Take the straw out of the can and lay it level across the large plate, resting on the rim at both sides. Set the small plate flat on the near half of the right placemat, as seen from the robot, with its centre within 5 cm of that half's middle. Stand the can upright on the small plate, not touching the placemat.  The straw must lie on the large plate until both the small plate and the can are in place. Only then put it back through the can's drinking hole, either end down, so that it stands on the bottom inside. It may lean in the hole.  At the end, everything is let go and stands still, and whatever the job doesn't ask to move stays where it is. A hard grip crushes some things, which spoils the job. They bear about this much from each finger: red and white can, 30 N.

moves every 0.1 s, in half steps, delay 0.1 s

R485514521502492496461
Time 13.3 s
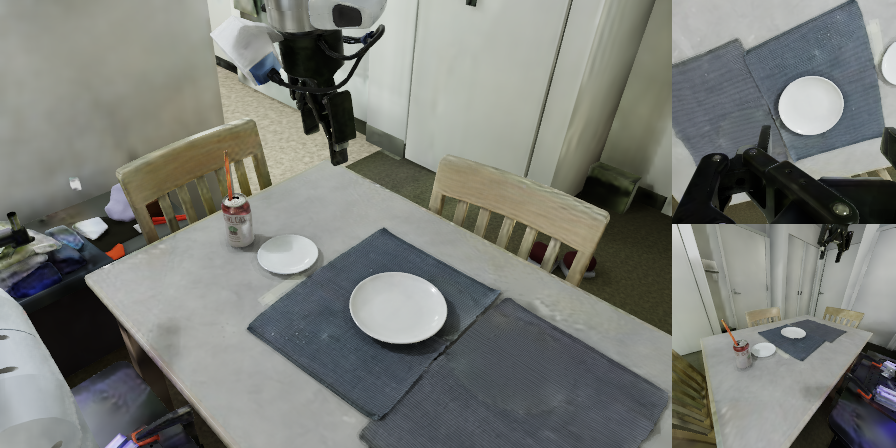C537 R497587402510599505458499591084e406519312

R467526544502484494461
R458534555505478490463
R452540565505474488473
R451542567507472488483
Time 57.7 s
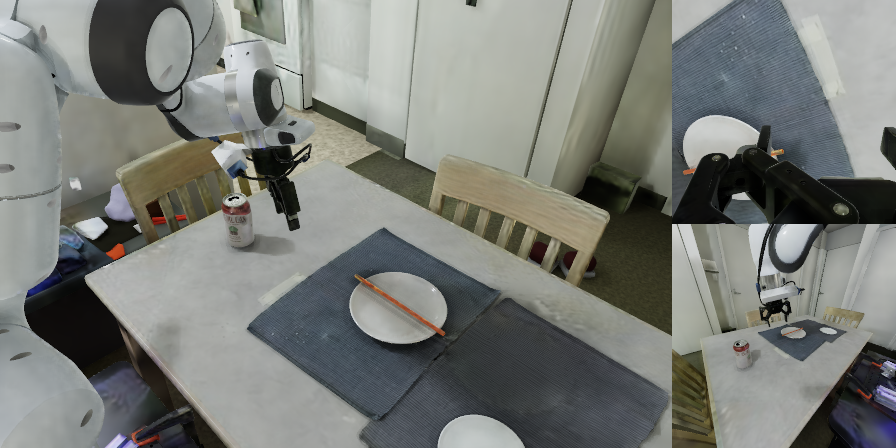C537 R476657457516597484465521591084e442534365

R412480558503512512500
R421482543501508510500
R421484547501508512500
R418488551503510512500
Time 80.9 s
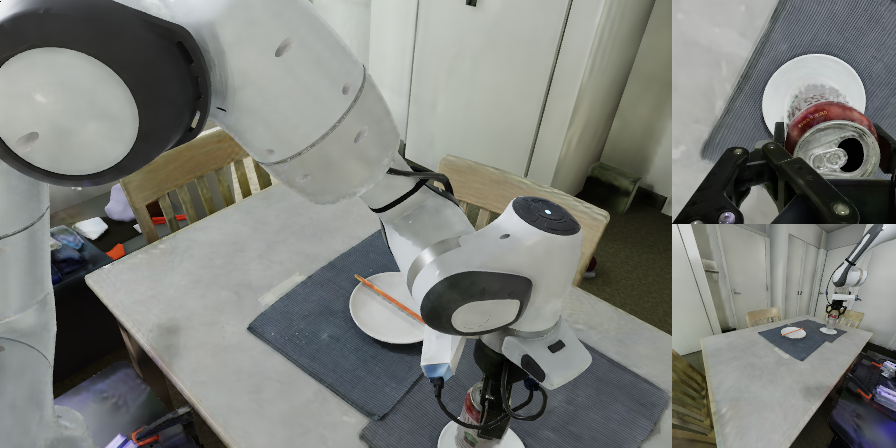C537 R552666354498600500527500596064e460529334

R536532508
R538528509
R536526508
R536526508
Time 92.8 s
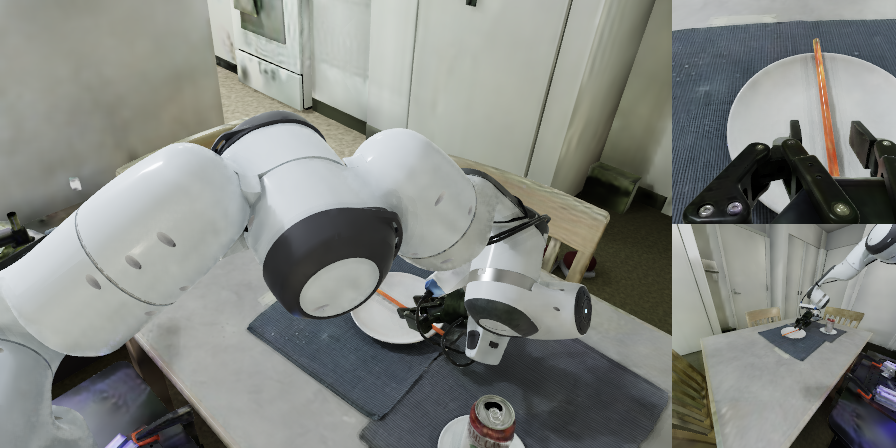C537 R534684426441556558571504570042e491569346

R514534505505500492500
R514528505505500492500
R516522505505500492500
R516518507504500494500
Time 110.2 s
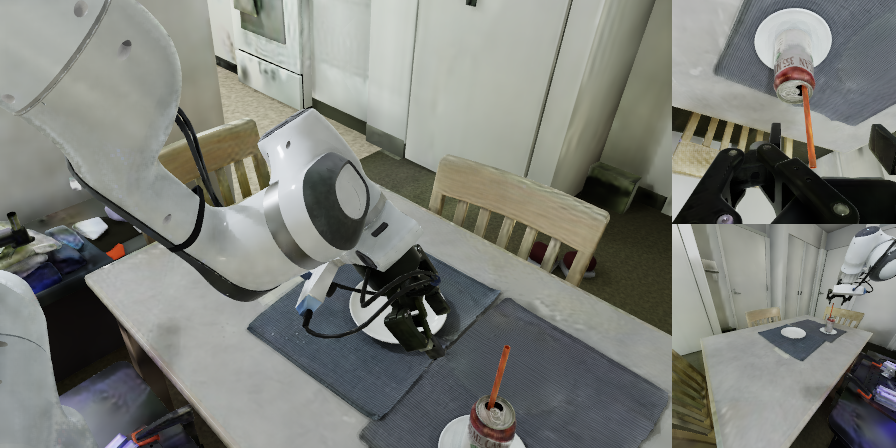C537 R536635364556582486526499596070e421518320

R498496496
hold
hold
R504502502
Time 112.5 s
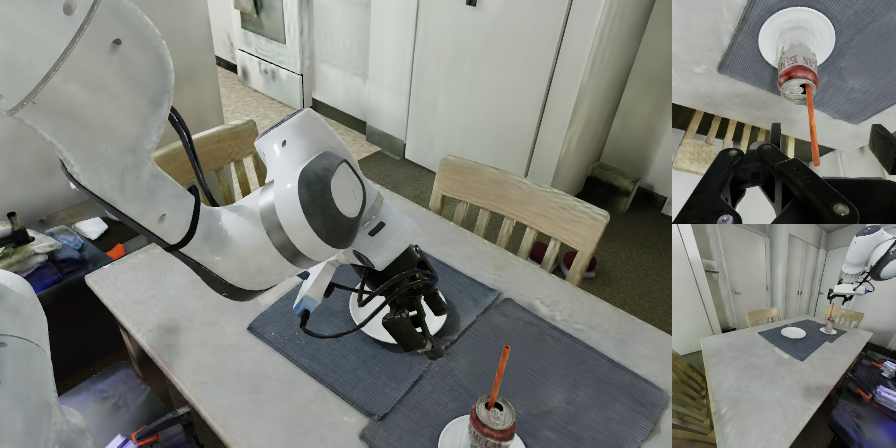C537 R535635364556581485526500596070e420518320

hold
hold
hold
hold
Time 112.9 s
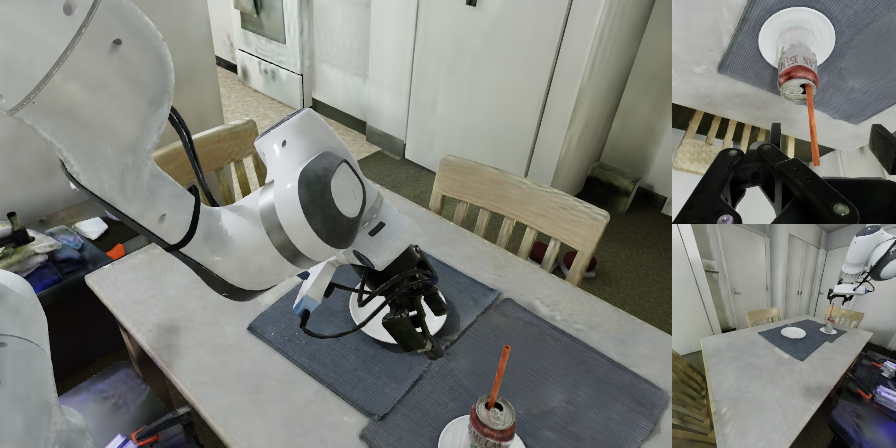C537 R535635364556581485526500596070e420518320

hold
hold
hold
hold
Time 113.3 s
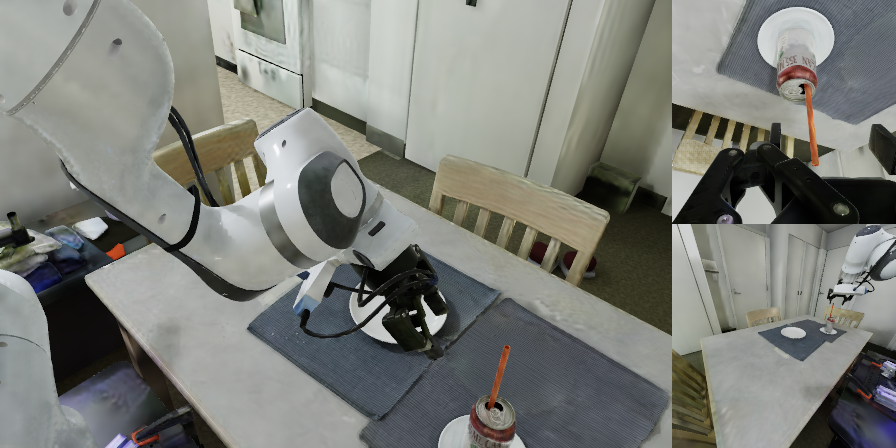C537 R535635364556581485526500597070e420518320

done
